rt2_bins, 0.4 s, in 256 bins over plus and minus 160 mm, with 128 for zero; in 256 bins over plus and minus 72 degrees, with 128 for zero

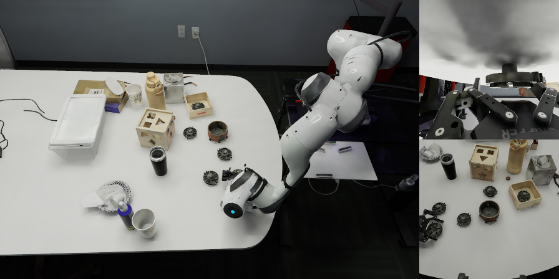R 425 237 24, -13 -84 -53, 99 -16 0, 88. Camera 533 977 1140, 3 -64 -77, -100 -4 0

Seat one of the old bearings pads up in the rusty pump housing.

0 128 128 128 128 128 128 0
